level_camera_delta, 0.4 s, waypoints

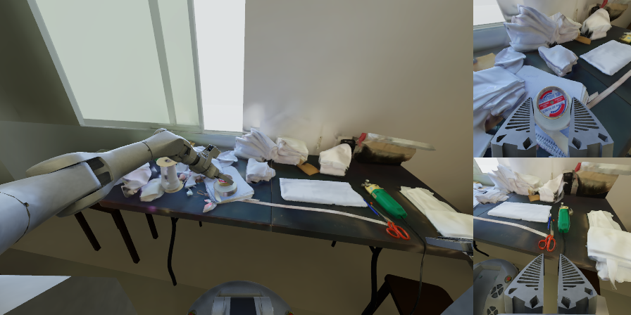R 671 508 383, -5 70 71, 100 0 7, 37. L -63 510 740, 45 74 50, 75 -1 -66, 97. Base. Camera 592, 0 46 89, 100 0 0

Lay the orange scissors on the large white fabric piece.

R495510536499499500499 L483463488501501500501 B500500500
